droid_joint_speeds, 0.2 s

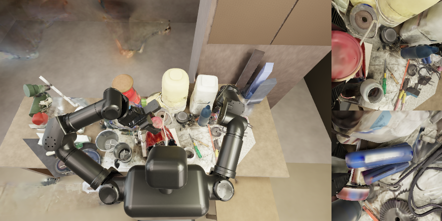R joints 68 -160 -7 -50 81 -17 -60, 557 -365 58, -4 21 -98, -80 57 16, 21. L joints 56 129 97 -119 141 74 23, 330 48 328, 21 -48 -85, -92 -39 -1, 77. Camera -88 2 1229, 49 0 -87, -1 -100 0

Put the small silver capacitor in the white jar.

[-0.03, 0.01, 0.00, -0.05, -0.15, -0.18, 0.07, 0.78, 0.00, 0.00, 0.00, 0.00, 0.00, 0.00, 0.00, 0.37]
